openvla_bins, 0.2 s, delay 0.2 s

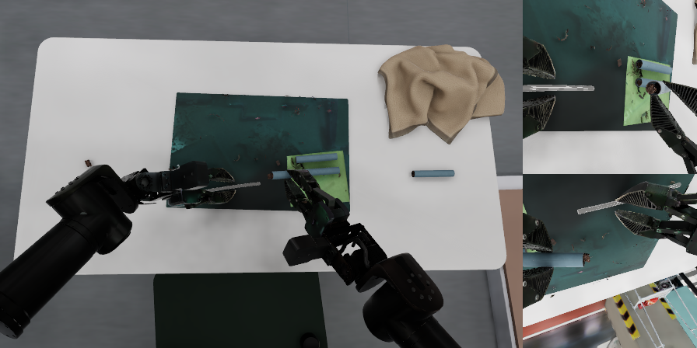R 65 5 781, -47 -63 61, 26 -77 -59, 17. L -76 30 837, 66 2 75, 15 98 -16, 21. Camera 850, 5 -17 -98

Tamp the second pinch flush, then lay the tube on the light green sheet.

128 128 128 128 128 128 29 128 128 128 128 128 128 59
